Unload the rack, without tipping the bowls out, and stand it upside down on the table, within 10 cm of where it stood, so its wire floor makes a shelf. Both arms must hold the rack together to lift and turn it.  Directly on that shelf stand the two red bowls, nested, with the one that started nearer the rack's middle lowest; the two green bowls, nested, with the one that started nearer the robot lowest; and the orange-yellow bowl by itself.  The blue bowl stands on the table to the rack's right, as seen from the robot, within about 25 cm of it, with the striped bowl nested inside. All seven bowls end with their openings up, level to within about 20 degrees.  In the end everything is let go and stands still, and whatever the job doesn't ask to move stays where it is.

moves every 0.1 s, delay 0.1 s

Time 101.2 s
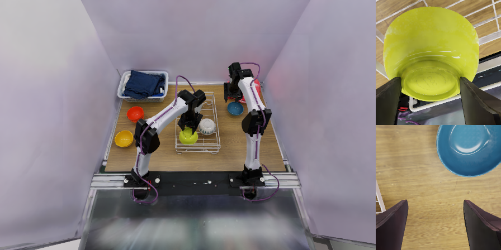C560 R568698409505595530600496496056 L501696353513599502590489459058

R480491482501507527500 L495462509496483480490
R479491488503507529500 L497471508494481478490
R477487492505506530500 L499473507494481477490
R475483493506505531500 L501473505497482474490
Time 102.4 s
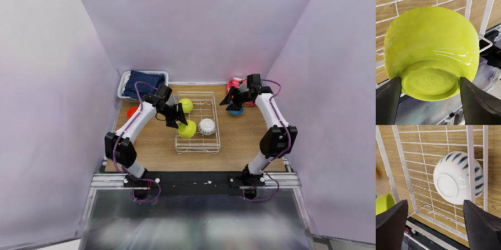C560 R552684388440570538572568487056 L492687357562578511578437504058

R473473488503492533500 L510466516509492464490
R474472487502490533500 L510464516510494464490
R475472486501489532500 L511462517511496464490
R476471485501487531500 L510461517512498465490
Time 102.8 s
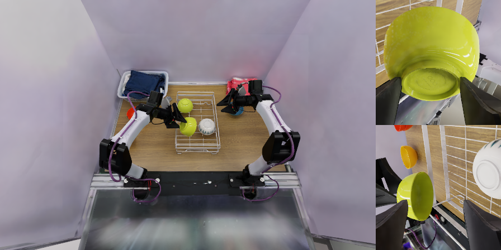C560 R543678382419547535548588492056 L492687360580557521556418512058

R476471483500485530500 L509460516512499466490
R476470481500483529500 L508459515512501468490
R476470480500482527500 L507457513513502469490
R472473480500482523500 L506457511513504473490
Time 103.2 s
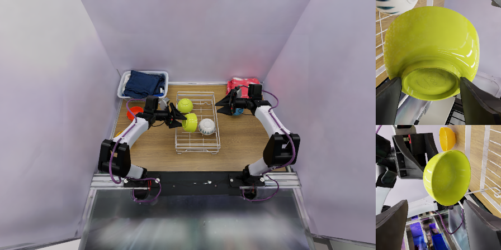C560 R539673378408528528527596494056 L494686363589538526536408513058

R467474480500483520500 L505461510513504476490
R461477484501486514500 L503466508511504482490
R457481487501489511500 L501473506509504486490
R467485493502493507500 L499476503508503490490
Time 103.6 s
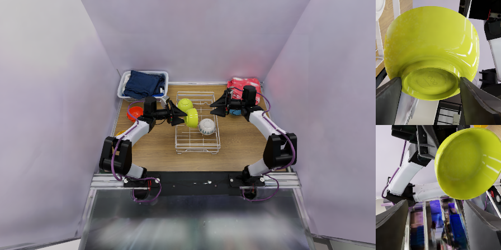C560 R528667371402512514511599495056 L496681366594520527518402508058

R468492498501497504500 L498479501507503492490
R470498504 L498484500506502495490
R470501506 L498486500505502496490
R474503508 L497488500505502497490
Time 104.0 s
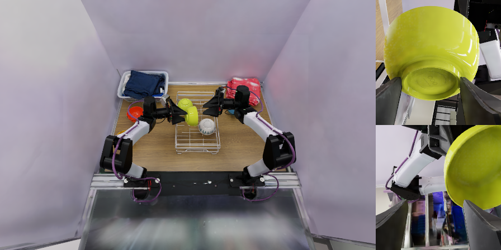C560 R518663367401507508507600498056 L496678366596514526513401505058

R479505511498503500500 L498490500504501497490
R482505513498503500500 L499493501504501498490
R482506513499503500500 L500495500
R483506513
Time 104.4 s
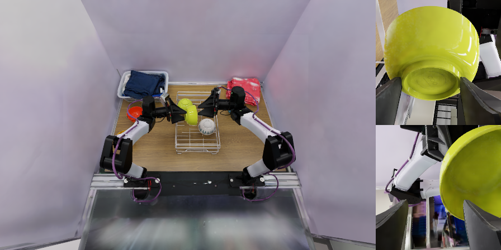C560 R512662366401507509506600498056 L495676366596510525510401501058

R484506514
R487506515
R487505514
R486504514
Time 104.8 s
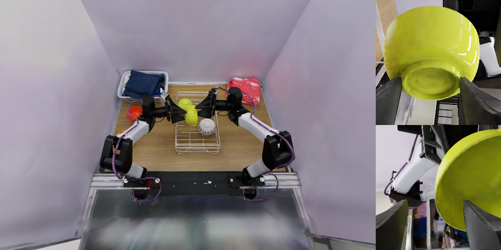C560 R509663365401507509507600497056 L495676366596510525510400501058

R486503513
R488502514
R491502514
R493501515
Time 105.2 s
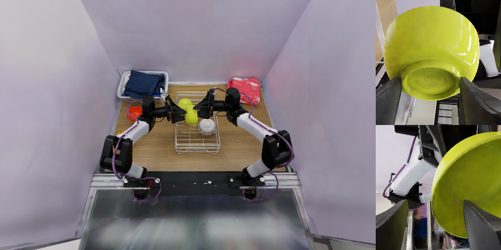C560 R507663365401507509507600496056 L495676366596510525510400501058

R493500514
R493500514
R493500514
R494501512
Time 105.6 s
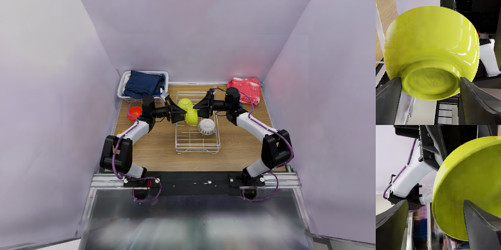C560 R506663366401507509507600497056 L495676366596510525510400501058

R497501506
R499500502
R500498500
hold
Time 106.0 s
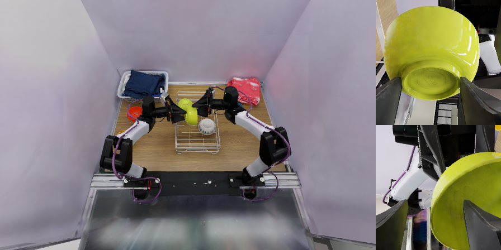C560 R505664369401507510507600497056 L495676366596510525510401501058

hold
hold
hold
hold
R501500498499500500460
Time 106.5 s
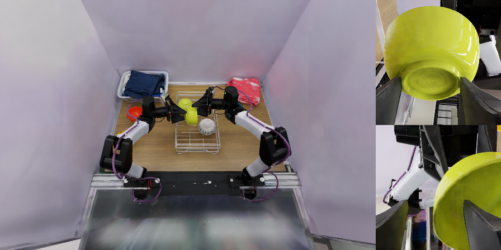C560 R505664369401507510507600497056 L495676366596510525510401501058

R503500497499500500460
R503500497499500500460
R503500497500500500483
R503500497500500500489
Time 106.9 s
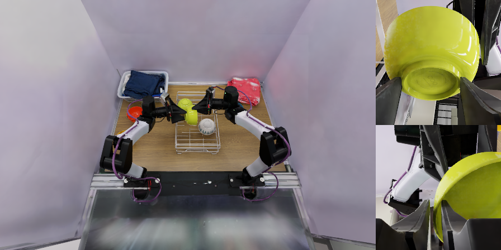C560 R505664369401507510507600496008 L495676367596510525510401501058

R503499497
R503500497
R503500497
R503500497
R502500497
R502500496
R501500496
R501500496
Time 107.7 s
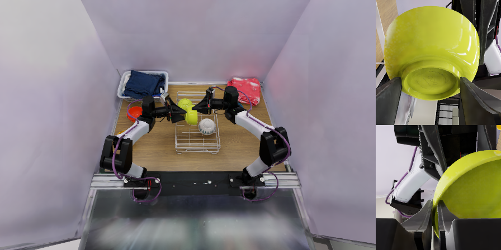C560 R505664369401507510507600495005 L495676367596510525510401500058

R501500496
R501500497
R501500497
R501500498
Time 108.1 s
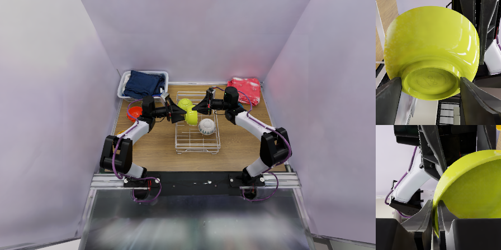C560 R505664368401507511507600495005 L495676366596510525510401499058

R501500498
hold
R500500498
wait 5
L500500501498499500520
L500500501498499500520
L500500501498499500519
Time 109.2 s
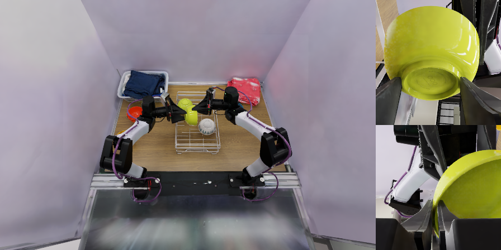C560 R505664367401507509507600498004 L495676366596510525510401502067

R500500504496502500497 L500498500504501500500
R499501507494504499497 L500497499507501500500
R499501507494504499497 L500497499507502500500
R499501507494504499497 L500497499507502500500
R499501507494504499497 L500497499507501500500
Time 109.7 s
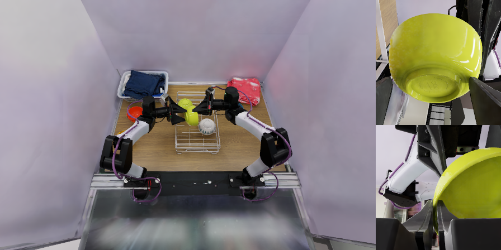C560 R506663366400506506506600502004 L495677367596512526510401507077

R499501506495503499497 L500497499506501500500
R505501506496502499497 L499497499504501500500
R511500506 L498498499
R523500508501502499497 L495499499
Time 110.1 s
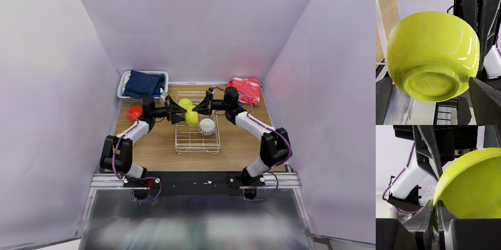C560 R506664367401507509507600497004 L495676367596511526511401502077

R532500509502502498497 L492499500
R540501507505503495497 L490500502501501502500
R544502503508503492497 L489501504501501504500
R532501498508501493497 L493500502500501504500
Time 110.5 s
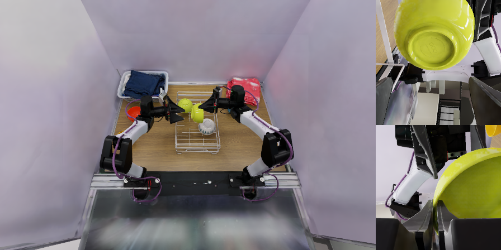C560 R516665373402511517510599494004 L492676368596511527511401499077

R531502497509502489497 L494503506501501507500
R531502498511503486497 L495507508500500509500
R538503501512505482497 L496509514502499513500
R543505504513507479497 L496513518502498515500
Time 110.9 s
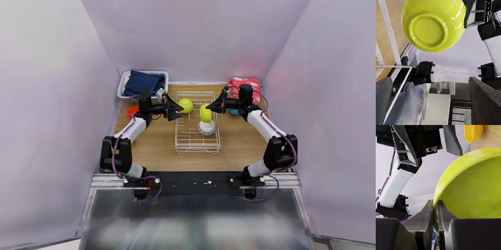C560 R526667374405520524520598498004 L491674371595514528517402492077

R544510505512507476497 L499520522501498518500
R543515505511506474497 L500525523500497520500
R544518505509505473497 L501526524500497522500
R544518505508504472497 L502526521500497522500
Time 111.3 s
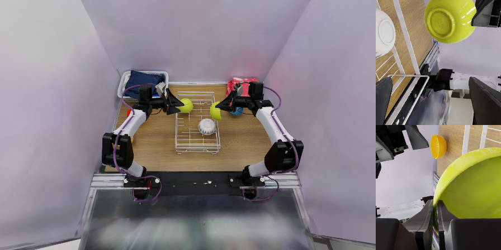C560 R539669377414537536541591504004 L490673379592524532531406484077

R544519506507502471497 L503526520501498523500
R544520507506501471497 L504526517501499523500
R545524509504500471497 L505526517501499523500
R546528510502499470497 L504525517501499523500
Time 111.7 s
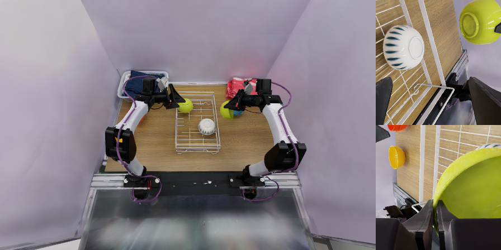C560 R552672379429555545564577507004 L490676387585538537548415478077

R547528510500498470497 L503525517501499524500
R548526510500497470497 L503524517501499524500
R549525510499496470497 L503524516501500524500
R550524510499495470497 L502524515501500524500
